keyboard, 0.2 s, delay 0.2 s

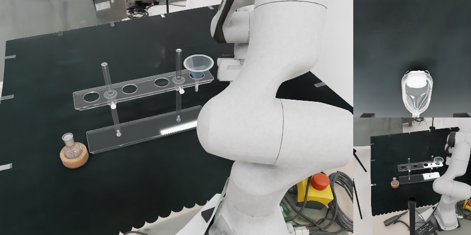R 244 673 814, 0 82 -57, 100 -1 -1, 62. Camera 730, 0 70 71, 100 0 0

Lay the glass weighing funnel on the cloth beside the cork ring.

> z3
